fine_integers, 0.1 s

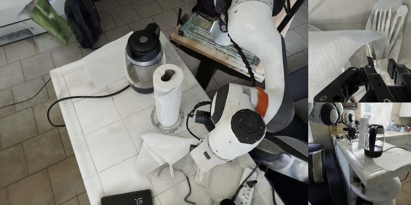R 746 235 13, -1 -3 -100, -38 93 -2, 26. Camera 966 168 725, -37 -26 -89, -57 82 1
74589,23474,1328,6046,-30717,369,2644

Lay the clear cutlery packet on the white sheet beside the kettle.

74548,23772,1131,5931,-30844,27,0
